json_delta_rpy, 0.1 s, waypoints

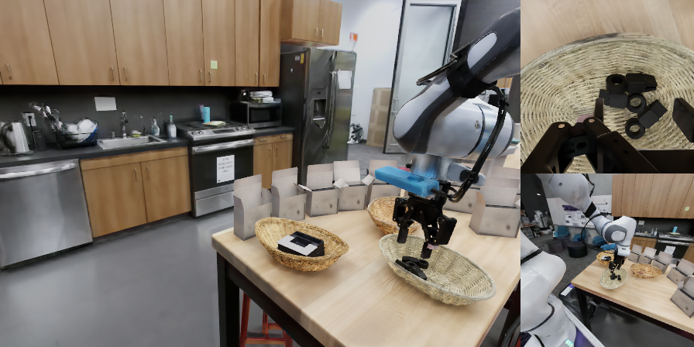R 405 -57 70, -3 15 -99, 98 -21 -7, 67. Camera 77 516 423, 84 -45 -31, -47 -88 1

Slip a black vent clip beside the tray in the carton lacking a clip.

{"arm": {"position": {"x": -2.4, "y": 8.1, "z": -16.0}, "rotation": {"roll": -0.1, "pitch": 0.0, "yaw": -0.5}, "grip": 0.77}}
